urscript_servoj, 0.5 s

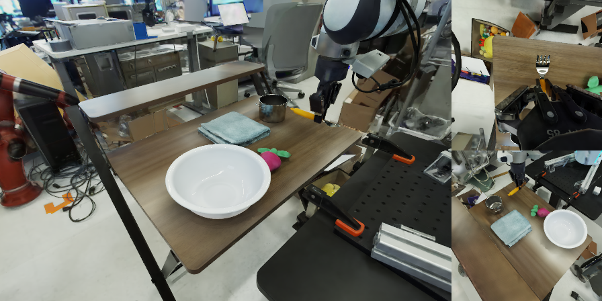R joints -13 26 0 -135 0 163 -23, 495 -122 71, 2 -1 -100, -15 99 -1, 16. Camera 211 448 377, 64 -51 -58, -64 -77 -3
servoj([-0.2332, 0.4471, -0.0045, -2.3563, 0.0051, 2.8399, -0.3928])
rq_move(209)

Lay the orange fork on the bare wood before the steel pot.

servoj([-0.2857, 0.5835, -0.0014, -2.2344, 0.0104, 2.8310, -0.4436])
rq_move(255)
